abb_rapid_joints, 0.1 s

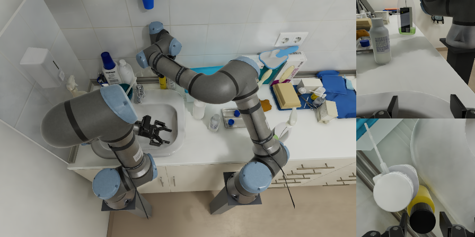R joints -50 -133 -58 -79 90 169, 679 91 133, -1 0 -100, -78 63 0, 45. L joints -66 -96 -146 -85 39 153, 268 50 68, -16 -93 -34, -98 17 0, 69. Camera -195 12 1015, 52 -1 -85, -4 -100 -1
T_ROB_R: MoveAbsJ [-49.9,-133.3,-57.6,-79.3,90.0,168.7], vmax, fine, tool0;
T_ROB_R: g_MoveTo 45.0;
T_ROB_L: MoveAbsJ [-66.0,-96.3,-146.1,-84.8,38.8,152.8], vmax, fine, tool0;
T_ROB_L: g_MoveTo 69.4;

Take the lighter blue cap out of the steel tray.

T_ROB_R: MoveAbsJ [-49.8,-131.6,-56.7,-82.0,90.0,161.6], vmax, fine, tool0;
T_ROB_R: g_MoveTo 45.2;
T_ROB_L: g_MoveTo 69.8;
